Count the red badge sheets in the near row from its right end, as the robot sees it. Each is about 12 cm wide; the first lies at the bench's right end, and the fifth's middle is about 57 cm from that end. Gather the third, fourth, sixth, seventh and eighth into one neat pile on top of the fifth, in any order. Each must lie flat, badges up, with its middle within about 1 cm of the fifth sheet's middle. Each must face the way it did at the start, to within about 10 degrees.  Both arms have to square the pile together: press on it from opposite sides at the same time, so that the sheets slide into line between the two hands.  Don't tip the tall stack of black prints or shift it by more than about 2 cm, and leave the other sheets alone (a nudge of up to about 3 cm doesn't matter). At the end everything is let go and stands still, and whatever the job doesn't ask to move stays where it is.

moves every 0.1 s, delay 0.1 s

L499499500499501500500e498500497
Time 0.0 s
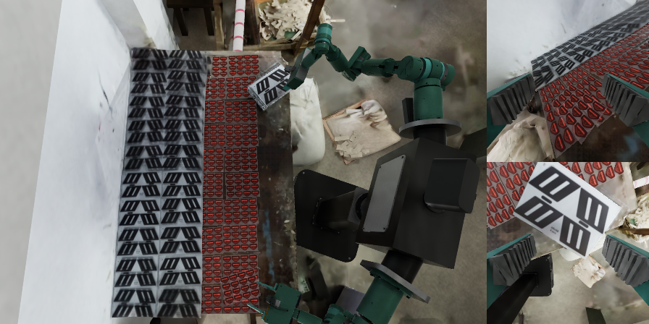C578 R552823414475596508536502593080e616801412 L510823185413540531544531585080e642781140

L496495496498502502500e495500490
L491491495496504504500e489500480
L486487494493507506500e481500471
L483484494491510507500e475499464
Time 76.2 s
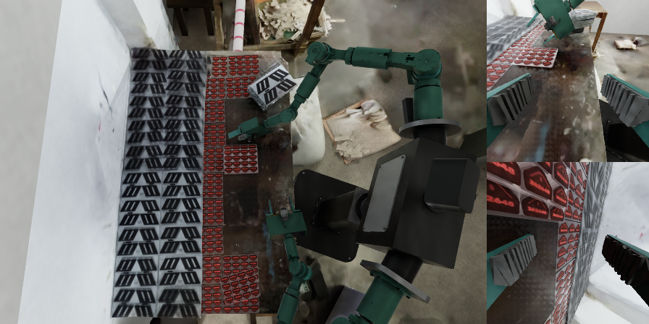C578 R489854355417553481448415489079e578761409 L540835279488550586599500514080e533797146

L496516511499503500500e499502509
L492523515499504500500e498503513
L489526519499504499500e497504517
L485528521499504499500e497504521
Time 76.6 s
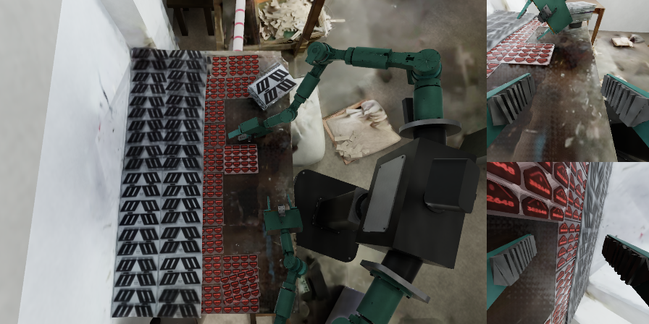C578 R489854355417553481448415489079e578761409 L538844284492552585600500509080e532798150

L481528523500503499500e496504523
L477526525501503500500e496503525
L473523525502503500500e496502527
L469519524503501499500e497501527
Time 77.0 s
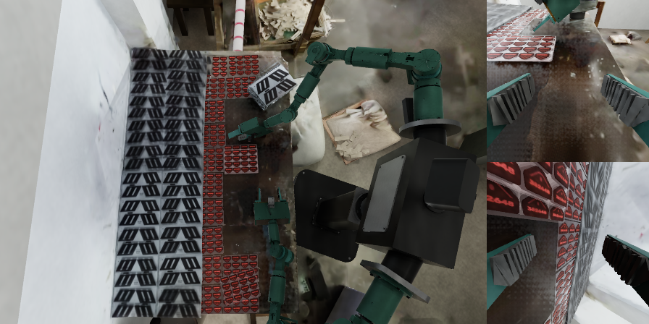C578 R489854355417553481448415489079e578761409 L529856294497552586600499504080e531800160

L466513523504500499500e497501527
L465508521505500500500e497500526
L465503519506499501500e499500525
L467499516506499501500e499499523
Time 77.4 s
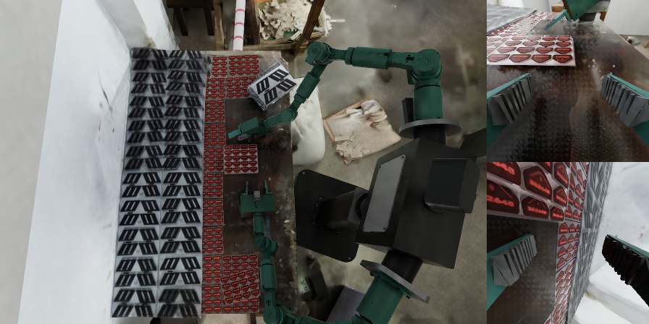C578 R489854355417553481448415489079e578761409 L514862303497546589600499504080e529800171

L469496513505498501500e498498520
L474495510504499502500e499498516
L482495508504499501500e499498512
L489497504e499499507
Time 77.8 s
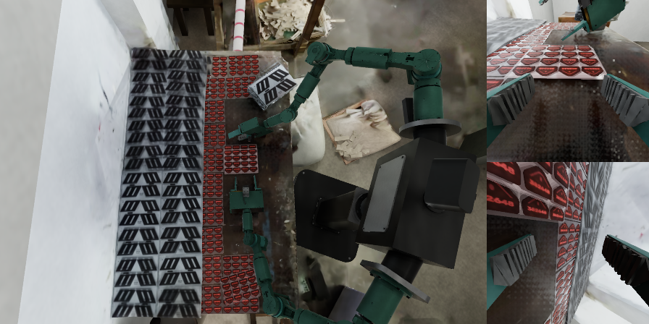C578 R489854355417553481448415489079e578761409 L501860307494540592600501506080e529799179

L496499501e500500502
hold
hold
hold
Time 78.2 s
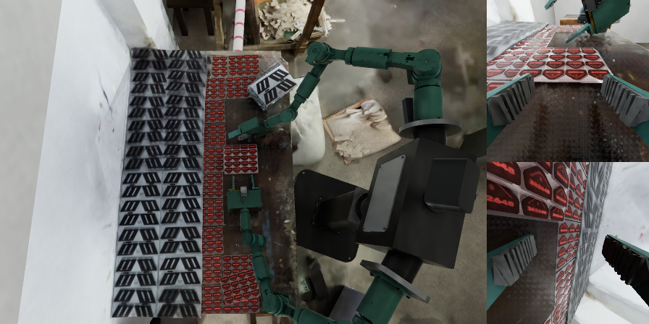C578 R489854355417553481448415489079e578761409 L500860308494539592600501506080e529799181

hold
R501503497 L500502503
R501505495 L500505506
R501505495 L500505505
R500504495 L500504505
R500503494 L500502506
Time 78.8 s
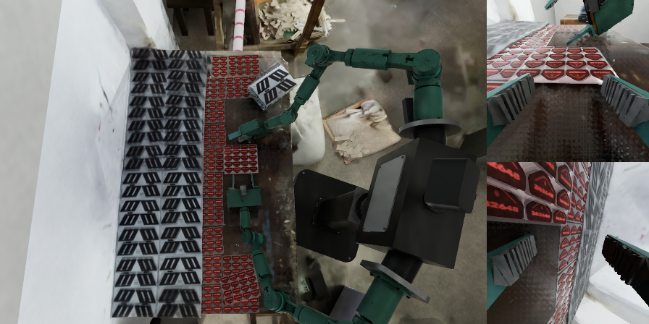C578 R489855354417553481448415488079e578763407 L499862310494538592600501506080e530799184

R501502494 L501502506
R501502495 L500502505
R500501495 L500501504
R500500495 L500500504
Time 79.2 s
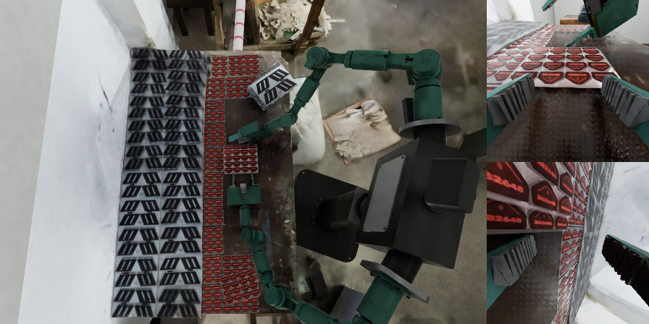C578 R489856351417553481448415489079e578764406 L499862312494538592600500506080e531799187

R500500496 L500500504
R500500497 L500500504
R501500497 L500500503
R500500497 L499500502
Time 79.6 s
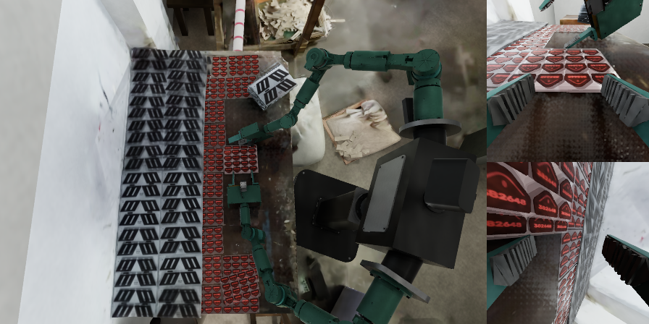C578 R489856350417553481448415489079e577764405 L499862314494538592600501506080e531799189

R500500498 L499500502
R501500497 L500501502
R500500497 L500501502
R500500497 L500500502
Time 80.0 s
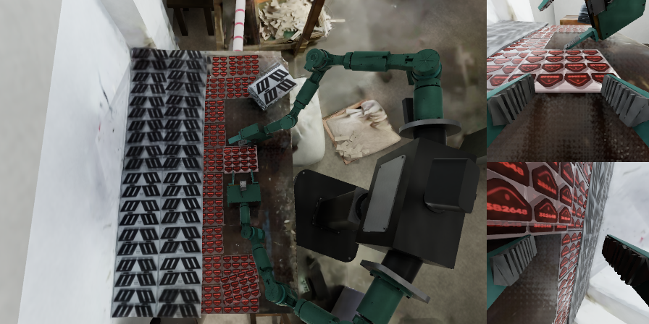C578 R489856349417553481448415489079e577764404 L499862315494538592600501506080e531799190

R500500498 L500500503
R500500498 L500500503
R500500497 L500500502
R501501497 L500500502
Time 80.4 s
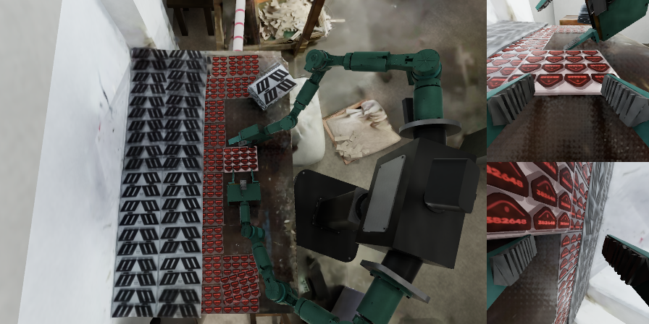C578 R489856348417553481448415489079e577764403 L499862316494538592600501506080e531799191

R501501498 L500500502
R500500498 L500500502
R500500497 L500501502
R500500498
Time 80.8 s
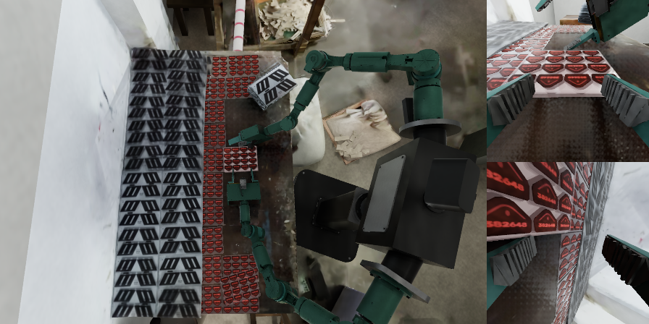C578 R489856348417553482449415488079e577764403 L499862317494538592600501506080e532798192

hold
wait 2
R501500501 L500500503
R500500504 L500500505
R500500502 L500500503
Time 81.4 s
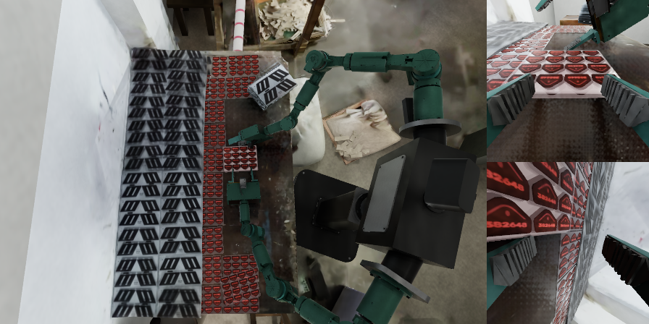C578 R489856348417553482449415488079e577764403 L499862318494538592600501506080e532798193

hold
R500500499 L500500498
R499500499 L501500495
L500501493
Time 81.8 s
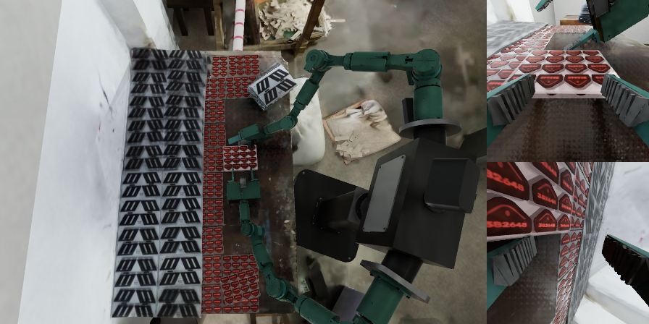C578 R489856349417553482449415488079e577764403 L499862318494538592600501506080e532798194

L500501493
L500501494
L500501495
R499499505 L500500496
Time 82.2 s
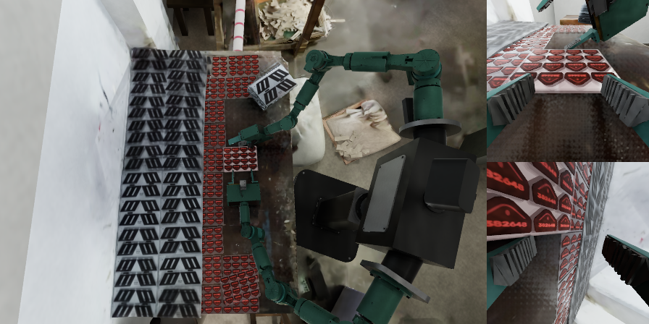C578 R489856348417553481448415489079e577764403 L499862316494538592600501506080e531798191

R499499510 L500499497
R499494512 L500494493
R499489513 L500489489
R504475517 L499476484
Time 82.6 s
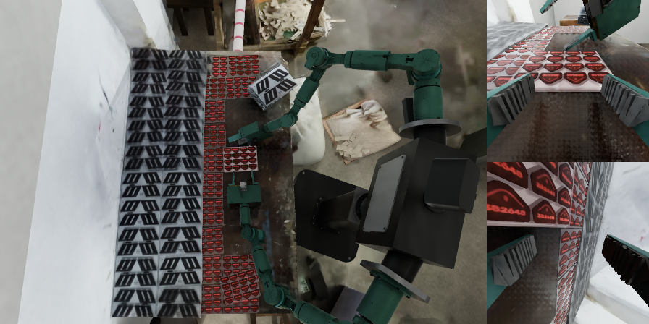C578 R489855350418553481448415489079e577763405 L499861314494538592600501506080e530799188

R510462519 L499464481
R513456522 L499459480
R517456522 L499457480
R509475514 L497477488
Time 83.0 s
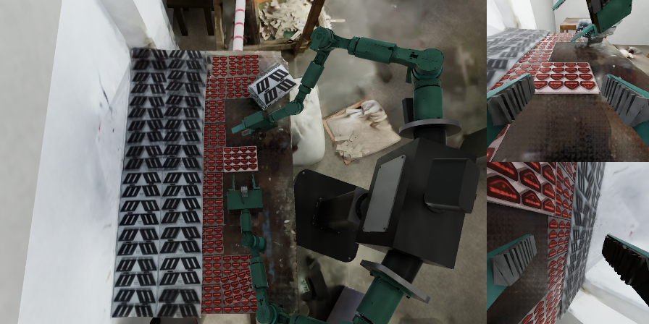C578 R495839358418553480448415489079e578750417 L500845306494538592600500506080e522794172

R501494505 L497496497
hold
hold
hold
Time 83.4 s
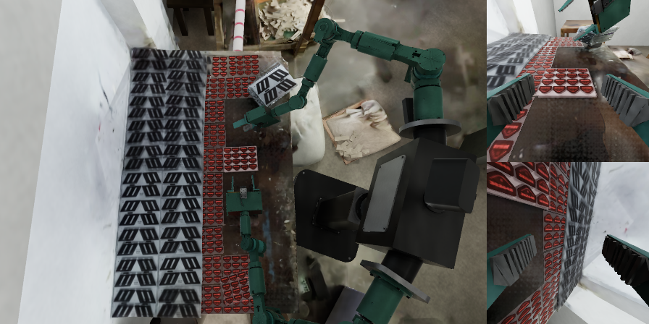C578 R495834361417553481448415489079e579745421 L500840304494538592600501506080e519791168

hold
hold
hold
hold
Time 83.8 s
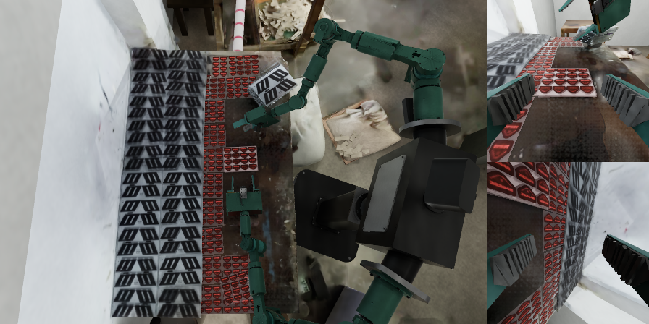C578 R495834361417553481448415489079e579745421 L499840304494538592600501506080e519791168

hold
hold
hold
hold
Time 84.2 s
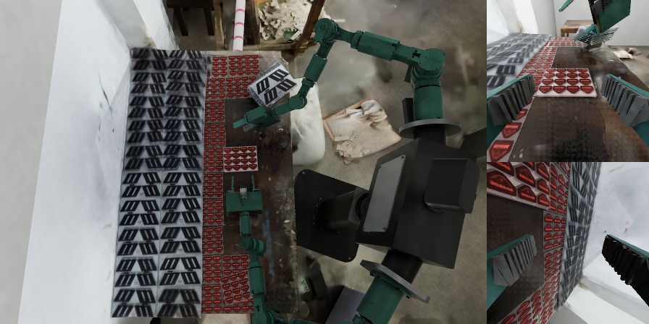C578 R495834361417553481448415489079e579745421 L499840304494538592600501506080e519791168

hold
hold
hold
hold
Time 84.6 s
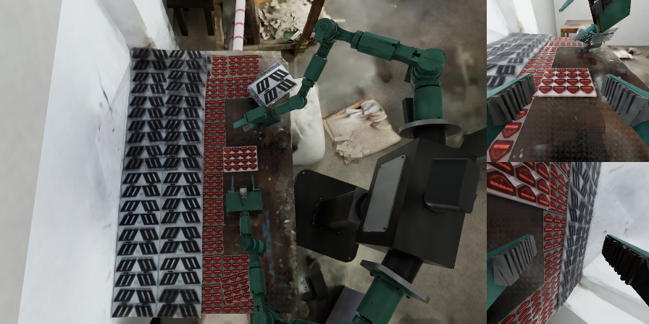C578 R495834361417553481448415489079e579745421 L499840304494538592600501506080e519791168

done
